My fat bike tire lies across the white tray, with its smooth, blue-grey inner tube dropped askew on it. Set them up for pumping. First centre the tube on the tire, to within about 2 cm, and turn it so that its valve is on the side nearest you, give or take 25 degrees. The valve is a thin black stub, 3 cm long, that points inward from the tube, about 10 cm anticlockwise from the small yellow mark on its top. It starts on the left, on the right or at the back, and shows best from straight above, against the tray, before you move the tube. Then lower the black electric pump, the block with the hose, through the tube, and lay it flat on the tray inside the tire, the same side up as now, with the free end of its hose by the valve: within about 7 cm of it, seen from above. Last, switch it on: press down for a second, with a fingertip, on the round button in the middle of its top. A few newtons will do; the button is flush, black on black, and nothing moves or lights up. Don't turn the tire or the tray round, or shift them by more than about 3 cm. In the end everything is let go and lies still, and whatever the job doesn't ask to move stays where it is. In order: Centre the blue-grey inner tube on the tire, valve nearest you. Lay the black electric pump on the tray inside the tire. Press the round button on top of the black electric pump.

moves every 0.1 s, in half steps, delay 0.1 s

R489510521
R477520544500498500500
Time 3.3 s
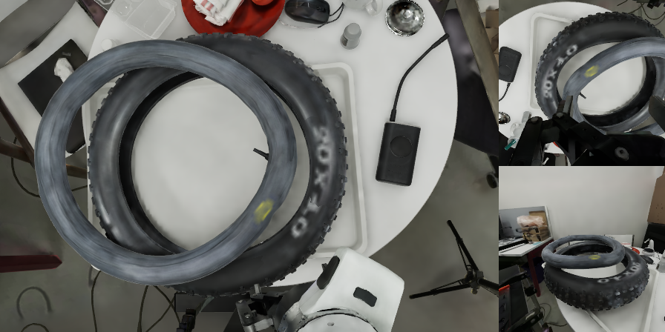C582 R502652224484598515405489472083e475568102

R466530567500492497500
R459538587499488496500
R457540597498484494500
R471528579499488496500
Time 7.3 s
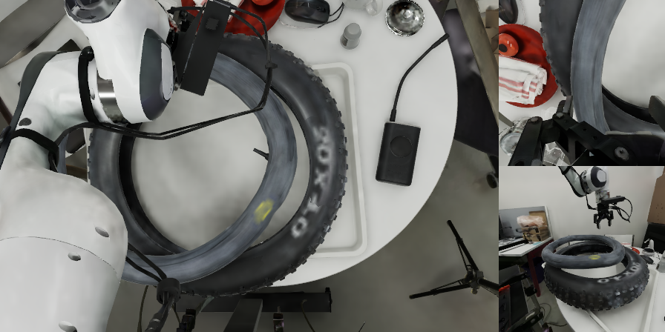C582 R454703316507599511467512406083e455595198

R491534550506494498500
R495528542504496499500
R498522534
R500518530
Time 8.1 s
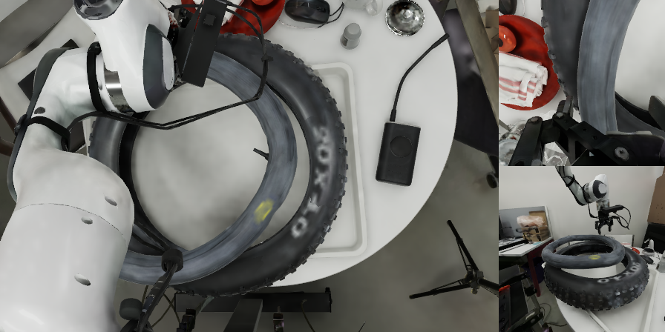C582 R453713321508599511469512406083e453604203

R499510520506498500500
R499504520
R500498518
R500494518
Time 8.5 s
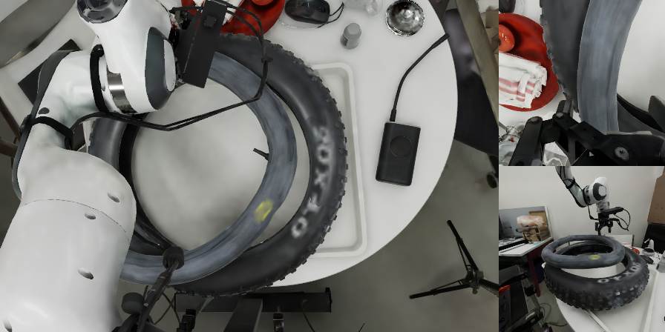C582 R452715321508599511469513406083e453605204

R500494518
R500494516
R502496514
R502498509
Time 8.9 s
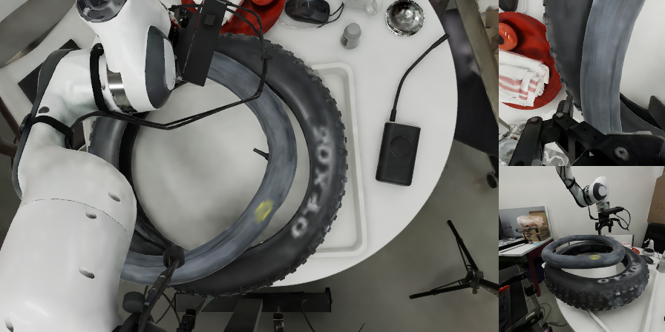C582 R452714323508599512469514406083e454605204

R502500506
hold
hold
hold
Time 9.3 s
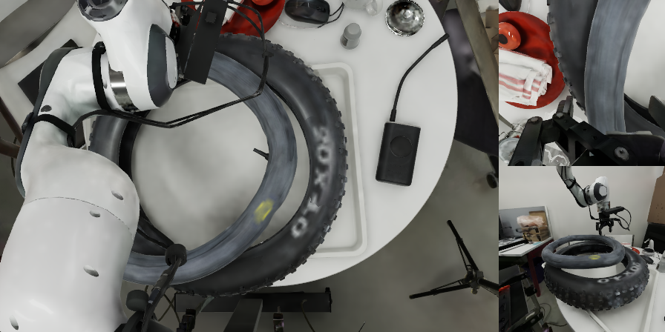C582 R453714324508599513469515406083e454606204

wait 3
R500518500
R503536503
R505566506499500501500
R508588509
R506570510
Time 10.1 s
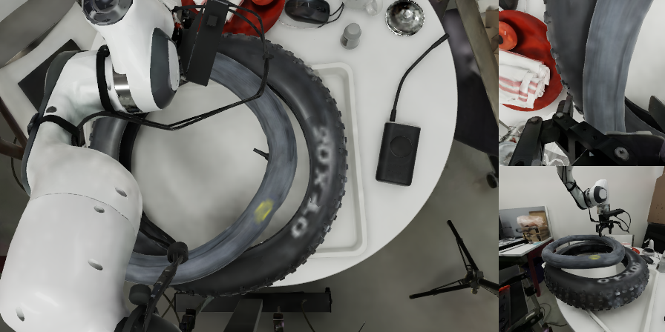C582 R453721323508599512470514406083e454609206

R505564512
R502554514
R498540513
R496532511
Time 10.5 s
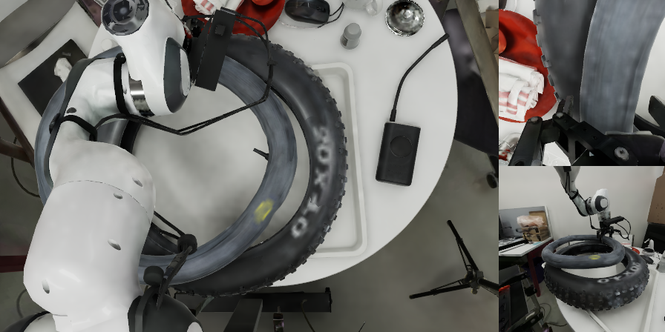C582 R454730324508599512470514406083e455615208

R498520510
R498512507
R497506505
R498504504
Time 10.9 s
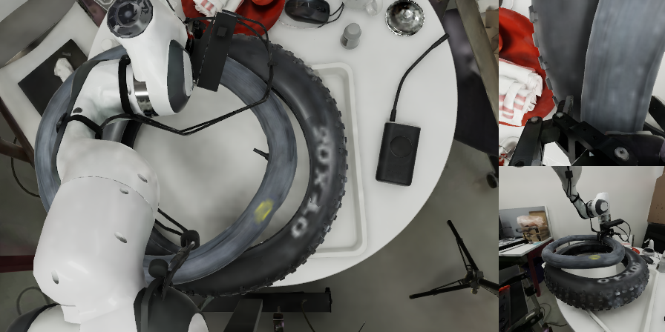C582 R454733325508599512470514406083e455618210

R497502503
R497502503
hold
hold
R497500500500500503460
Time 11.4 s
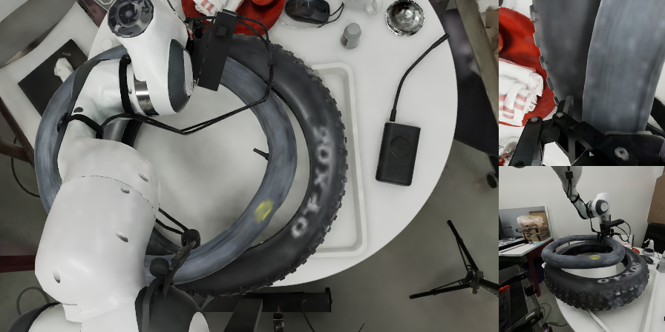C582 R454733325508599512470514406083e455618210

R497500500500500503460
R497500500500500503460
R497500500500500503460
R498504494499500501460
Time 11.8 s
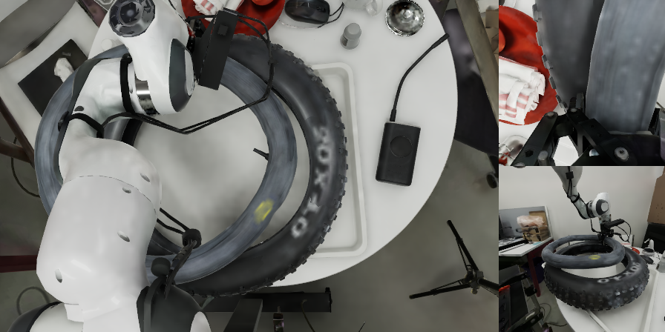C582 R454733326507599513470515406058e455619210

R496506493499500501460
R496504493497500500460
R496504493497500500460
R496504493
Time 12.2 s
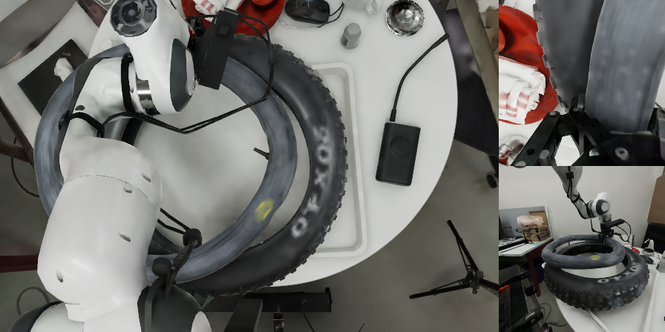C582 R454733326507599513470515406058e455618210

R496504493
R498502494
R498502494
R496478493499500501490
R496456493
R496432493498500504490
R496408493498500507490
R501414492
R508426491
R512446489
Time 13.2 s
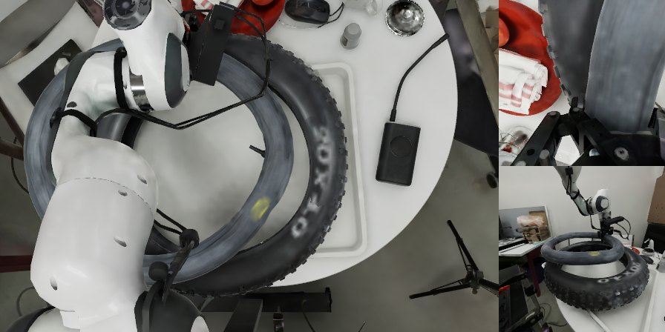C582 R452726327504599513470514406058e455616209

R513462488
R513468488
R512468489
R510468491
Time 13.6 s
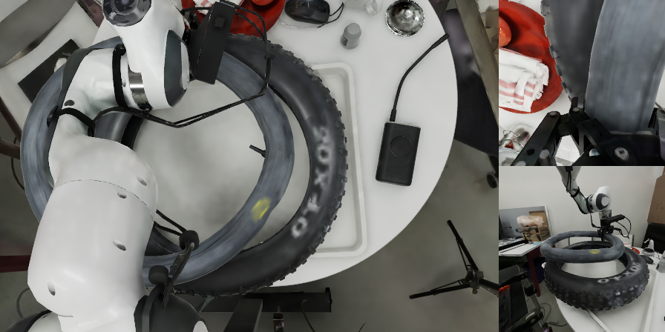C582 R453725327504599513470514406058e456614208

R506472492
R503482495
R499496496
R499504499
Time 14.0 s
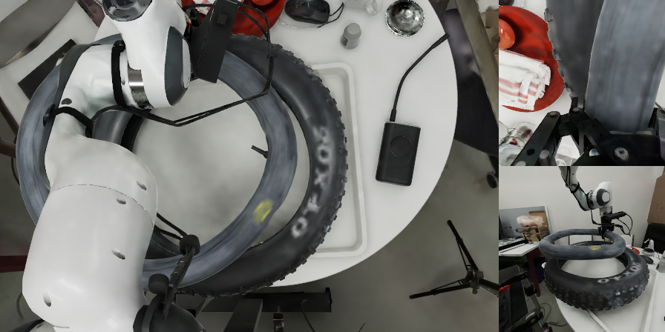C582 R454720325503599512469513406058e457611207

R499510501
R501508504
R501504507
R502502509
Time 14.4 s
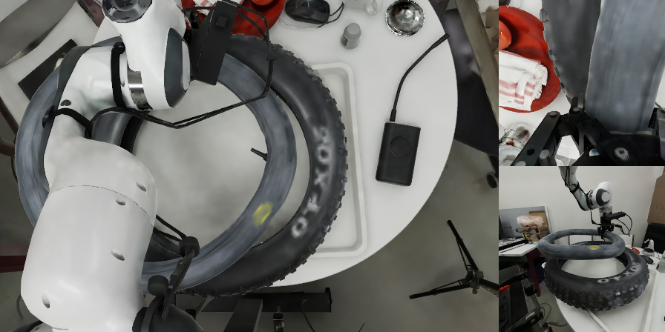C582 R454721324503599512469512406058e457610207

R501502510
R501502510
R501502510
R501502510
R524502503503510497490
R546502497503518497490
R572504485503530497490
R588504473501538499490
R584504466501538499490
R582498454501540501490
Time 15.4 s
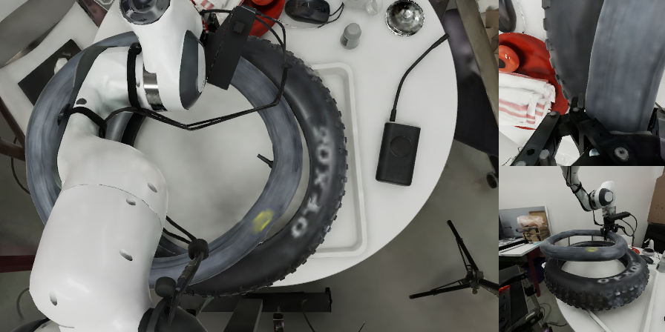C582 R465723324507599512457513411058e459610207

R580492445501540501490
R573488441501540501490
R573486435501542501490
R574486429501544501490
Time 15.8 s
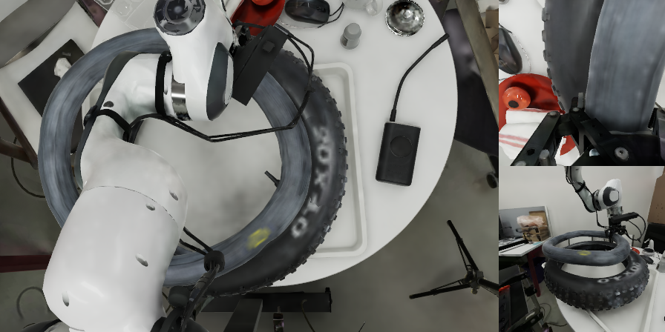C582 R478724319509599511442514420058e461607206

R567486430501542501490
R565486426501542501490
R564486422501542501490
R556486424503540500490
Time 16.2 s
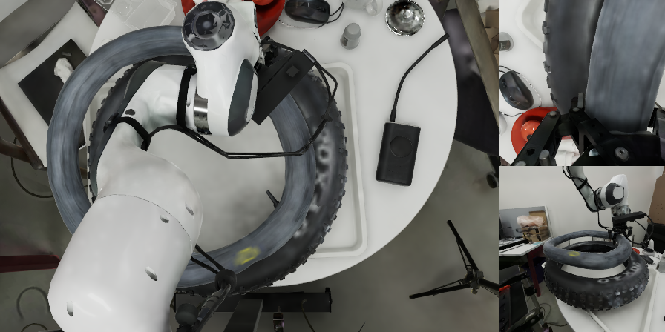C582 R489723311512599508427514433058e462602203

R556486418503542500490
R555486414503544500490
R546486419501540501490
R542486415503542503490
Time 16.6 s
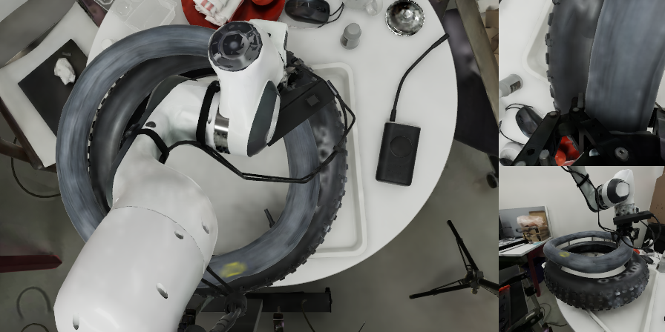C582 R500724302514599506416515448058e464598200

R541484410504544502490
R533484417504540502490
R531484411503542500490
R528484405503544500490
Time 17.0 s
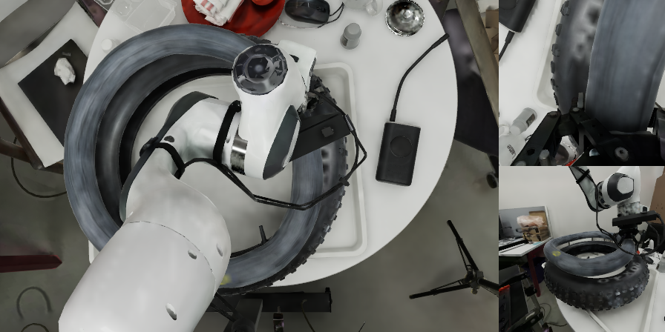C582 R508724291514599503408514465058e465594197

R522484416503540500490
R520484411504542502490
R519482406504544502490
R514482419506538500490
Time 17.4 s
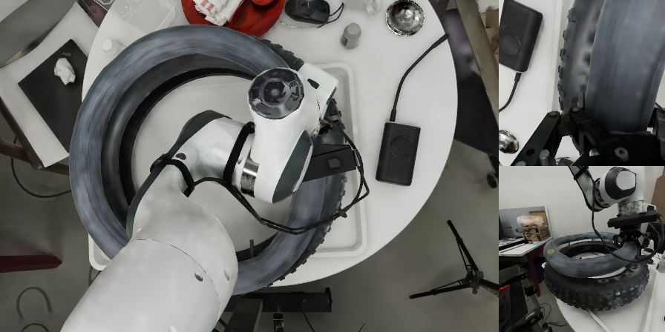C582 R513724280515599499402515484058e464590194

R510482411506540500490
R506482410506542500490
R501484419506538500490
R498484425506536500490
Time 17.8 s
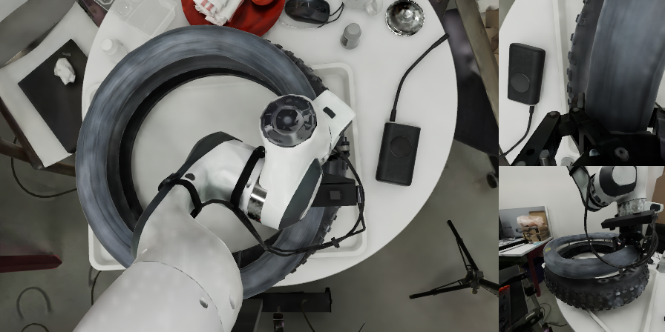C582 R517724269516599496401516502058e464586191

R494484433506534500490
R492484440507532502490
R492482448507528502490
R491482460507522502490
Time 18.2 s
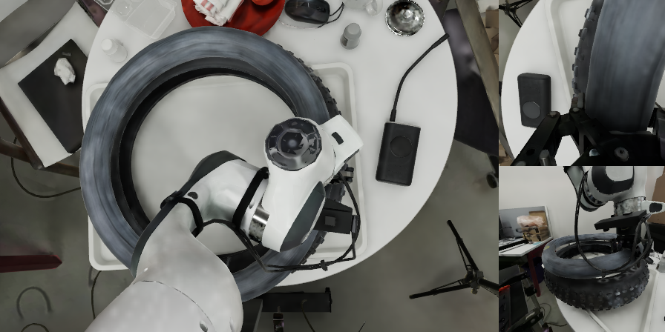C582 R517724260515599494403516516058e463583188

R489482467506518500490
R489484472506516500490
R489484475506514500490
R489486475506514500490
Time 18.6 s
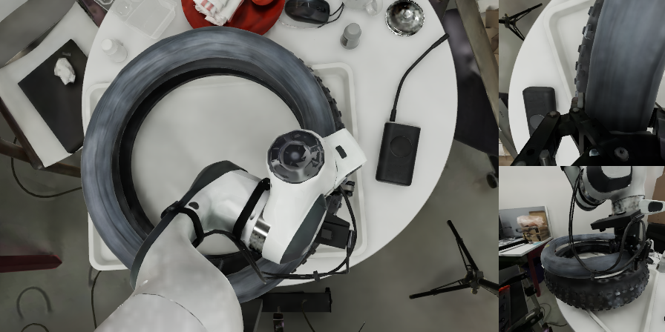C582 R517723256515599493404516523058e463581186

R492484475506514500490
R491484478507514502490
R492484485508510501490
R492484491508508501490
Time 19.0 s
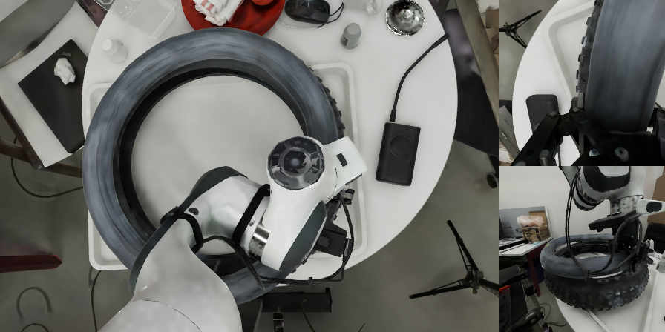C582 R517723254514599492405516527058e463581185

R492484494507506499490
R490484495506504500490
R490484498506504500490
R492486497506502500490
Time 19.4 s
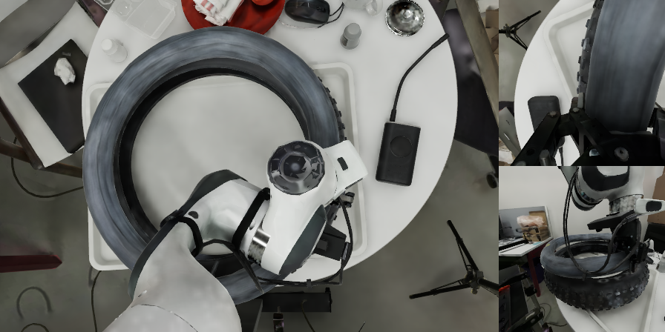C582 R517723253514599493406516529058e463580184

R495490497
R497494497
hold
hold
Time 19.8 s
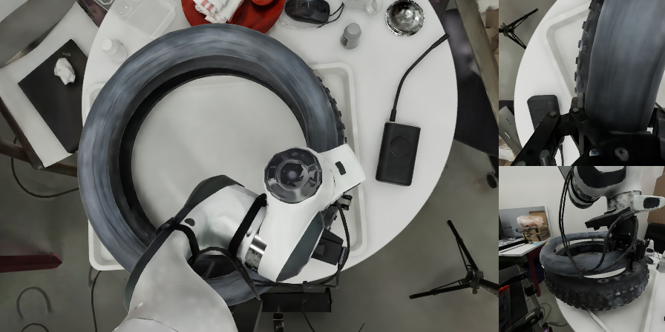C582 R516721253514599495406515530058e463578182

R503502503
R503502503
R503504503
R503504503
R503502503
R504504502
R504504502
R504518510
R502536517500500500490
R500552518
R502564520
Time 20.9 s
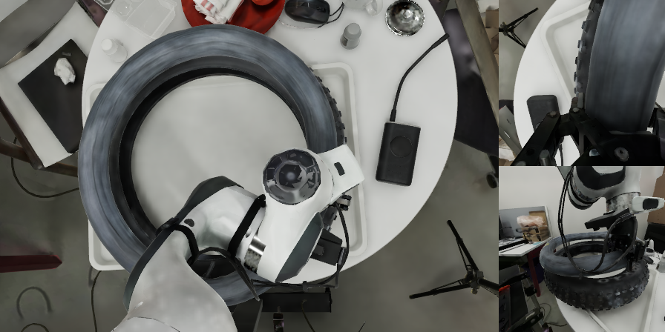C582 R515723253514599495406515530058e462580184

R505558517
R508546515
R509532513
R508522512
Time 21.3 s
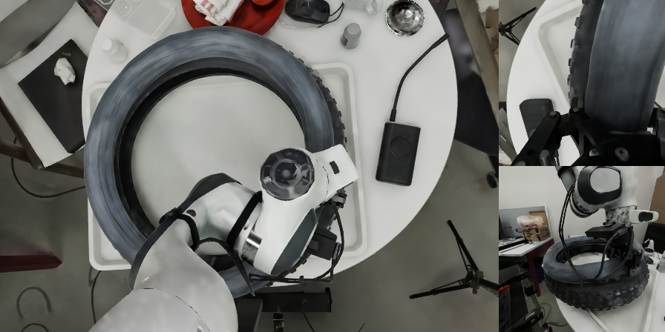C582 R515730254515599495406516530058e462583188

R506518510
R506518510
R506516510503500503525
R506516510503500503525
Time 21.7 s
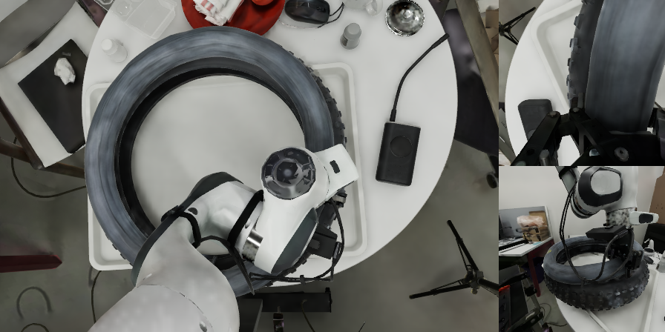C582 R515730254514599495406515530058e463584188

R508516509503500503525
R505516506500498503518
R506516500499498501510
R504514499
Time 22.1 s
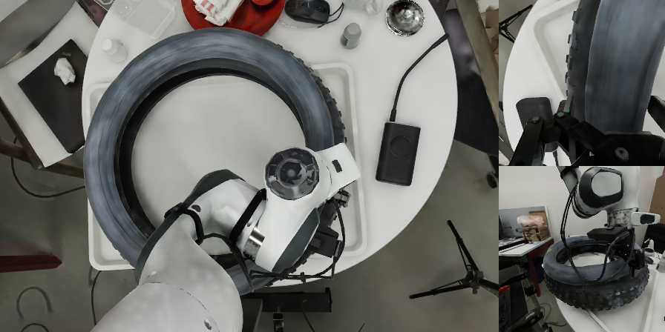C582 R516731255513599497406514531083e463584189

R501510499
hold
hold
hold
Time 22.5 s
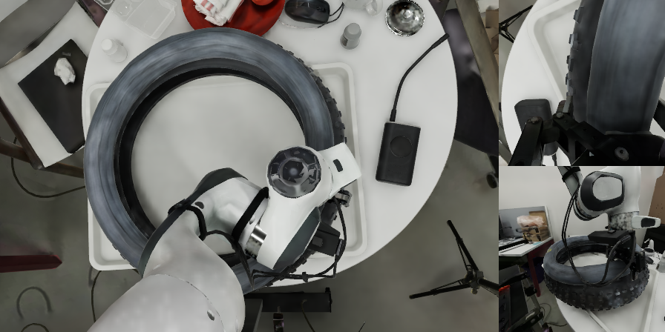C582 R516733255513599496406514530083e463585190

R499496499
R499496499
R499496499
R496470498
R493446501
R489404502499504501500
R483370499499510501500
R490372498497526505500
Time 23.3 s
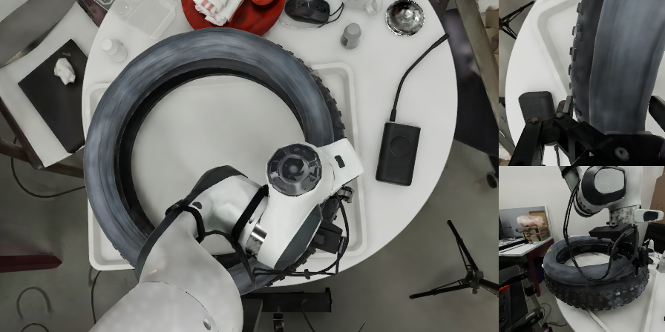C582 R517725258515599498406515530083e463582186

R499388499497542505500
R514424498497552505500
R530454500496556504500
R535480501494558502500
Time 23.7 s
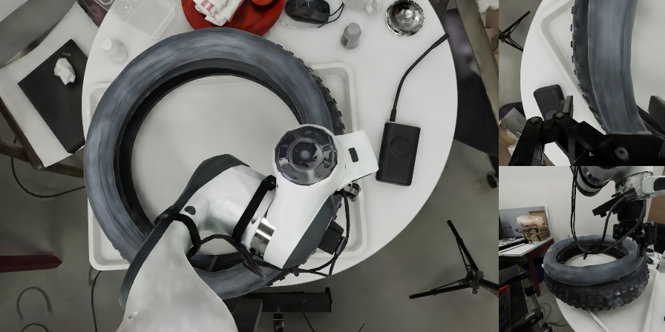C582 R519710260511599497414511549083e464577180

R537494505494558502500
R539502511494560502500
R543506513493560501500
R544508514493560501500
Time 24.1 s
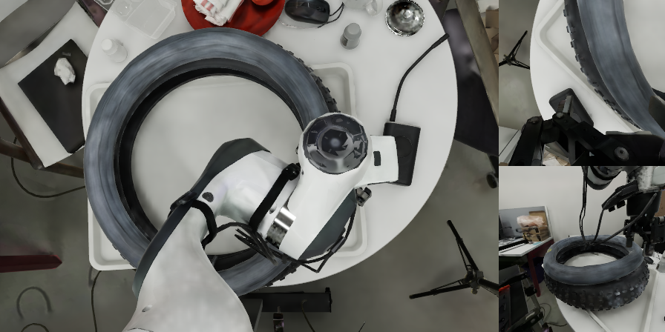C582 R524709262508600496430508571083e465578182

R544506517493560501500
R544506517493562501500
R544506517494562502500
R544504517494560502500
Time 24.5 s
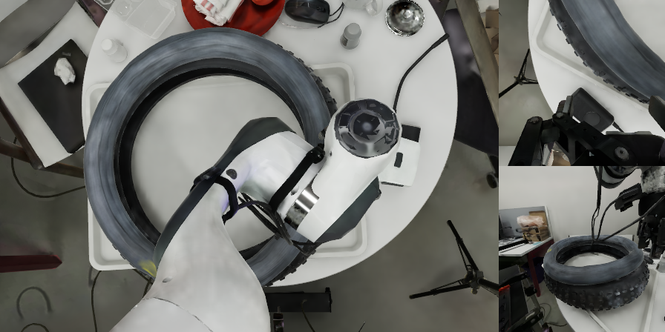C582 R530710265505600495453507588083e466583187

R544504517494560502500
R544504517494560502500
R541504517494560502500
R541504517494562502500
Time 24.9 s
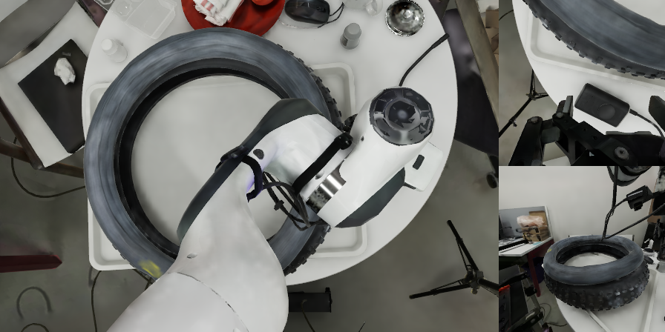C582 R537710268502600495479505598083e467587192

R541504517496562501500
R541504517496560501500
R540506518494560502500
R540506518494560502500
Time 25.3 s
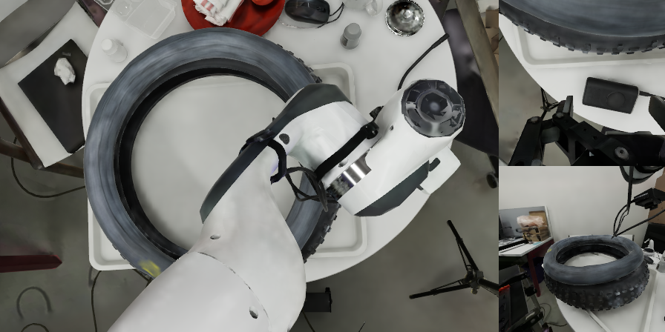C582 R543710271500600496507504600083e470591196

R540508518494560502500
R541510517493560501500
R539512517493560501500
R539516517494562500500
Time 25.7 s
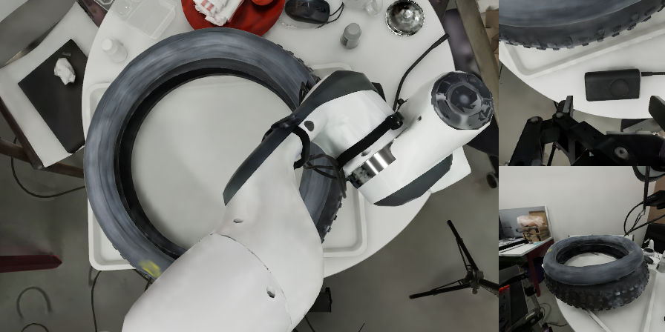C582 R550712274499600497535503594083e473596199

R537518518496562501500
R536522516496560501500
R535524515494560502500
R532528515494560502500
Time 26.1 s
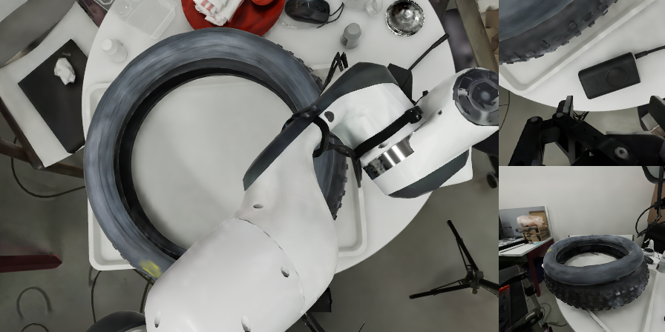C582 R556715276498600499560502580083e476602202

R529530515494560502500
R525534513494560500500
R523536511494560500500
R519538510494560500500
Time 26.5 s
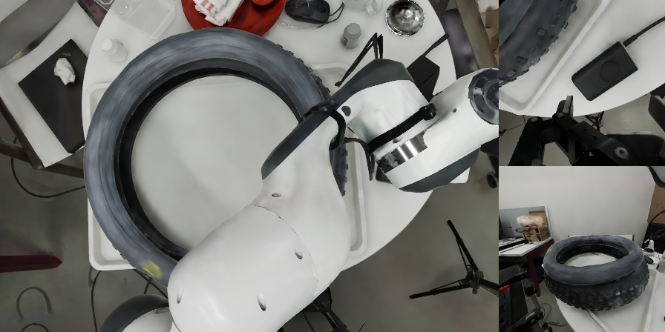C582 R560719278498600500580501560083e478608205

R516540510496560501500
R515542508496560501500
R515544508494560500500
R514544507494560500500
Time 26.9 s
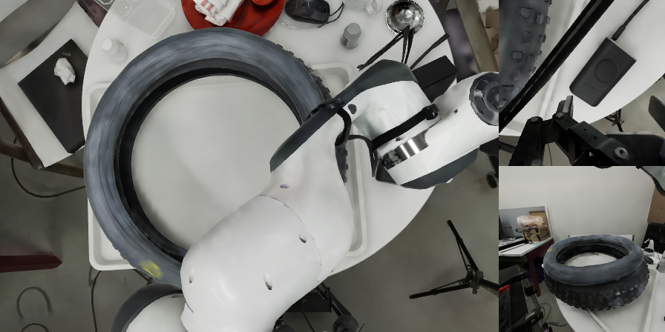C582 R563726279498600501593501536083e480613208

R511546506496560498500
R508548506496560498500
R508550506496560498500
R508556506497556497500
